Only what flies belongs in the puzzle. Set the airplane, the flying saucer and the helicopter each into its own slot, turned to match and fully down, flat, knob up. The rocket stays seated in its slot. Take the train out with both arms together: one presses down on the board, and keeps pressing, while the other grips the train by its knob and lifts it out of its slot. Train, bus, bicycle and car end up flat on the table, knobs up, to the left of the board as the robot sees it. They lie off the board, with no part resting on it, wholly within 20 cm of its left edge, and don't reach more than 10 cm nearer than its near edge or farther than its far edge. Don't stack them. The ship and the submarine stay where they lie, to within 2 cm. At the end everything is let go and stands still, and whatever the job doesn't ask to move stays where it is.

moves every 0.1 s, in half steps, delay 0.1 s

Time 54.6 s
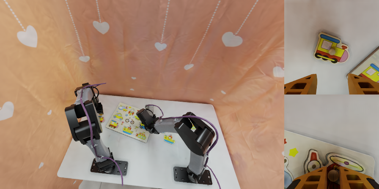C552 R521702359503567574600499496011 L434690350501600500595499530033

R496496506506502506490
R496494506504502506490
R496494506504500506490
R496494506504500506490
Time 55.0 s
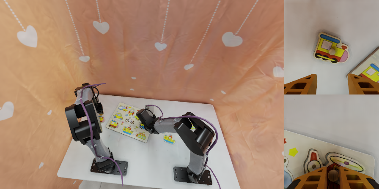C552 R521702359504567575600499496011 L434690350501600500595499530033

R496494506504500504490
R498498504
hold
hold
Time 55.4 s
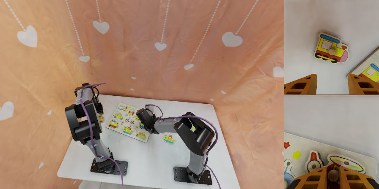C552 R520701360502565576600501496011 L434690350501600500595499530033

R504504498
R504504498
R504504498
R506504498
R506504498
R504504498
R504504496
R504504496
R504502496
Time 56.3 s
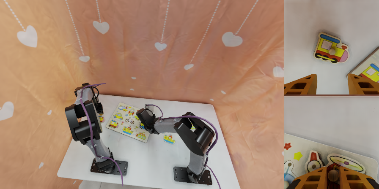C552 R520701360502565576600501496011 L434690350501600500595499530033

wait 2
R502500498
hold
R502504498
R502506498498500498490
R502508500
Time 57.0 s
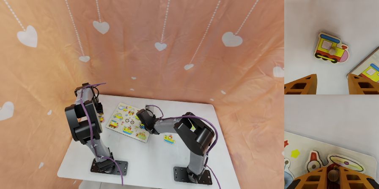C552 R520702360503565576600501496011 L434690350501600500595499530033

R502508500
R500510498
R500510498
R500510498
R502508500
R500506500
R500508500
R500506500
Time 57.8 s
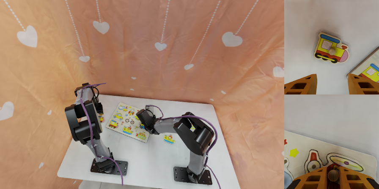C552 R521702359503566575600500496011 L434690350501600500595499530033

hold
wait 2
R500502500500500500516 L518500503502502502500
R500502498500500500516 L537500508504506502500
R500498498498500500521 L559500511508510504500
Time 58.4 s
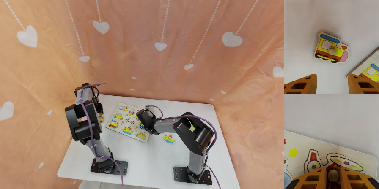C552 R521703360503566575600500496018 L435691350501600500595499530033

R498492500500500500509 L577496518514514505500
R500476500500500500505 L583488523520514507500
R498458500 L582484527522514507500
R508434500498502500500 L582486527524512505500
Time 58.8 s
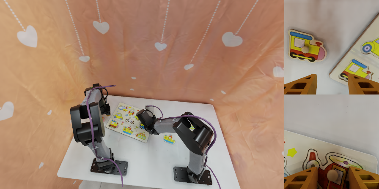C552 R521703359504566575600500495033 L449692351500600503598499519033

R518410497 L581490523522512505500
R536398496498506502500 L583490519522510503500
R552398495496510504500 L583488521524510503500
R572416490492514504500 L581488519524510503500
